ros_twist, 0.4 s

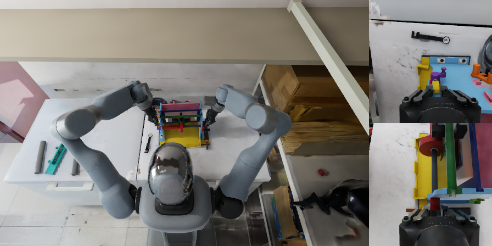R 490 -162 175, 1 26 -97, 100 5 2, 22. L 474 130 213, 1 -24 -97, 100 6 -1, 15. Camera -174 -43 1177, 56 1 -83, 1 -100 -1

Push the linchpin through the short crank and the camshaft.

right_twist: {linear: {x: 0.000, y: 0.000, z: 0.000}, angular: {x: 0.00, y: 0.00, z: 0.00}}
right_gripper: {position: 0.000}
left_twist: {linear: {x: 0.000, y: -0.002, z: -0.013}, angular: {x: 0.00, y: 0.00, z: 0.00}}
left_gripper: {position: 0.000}
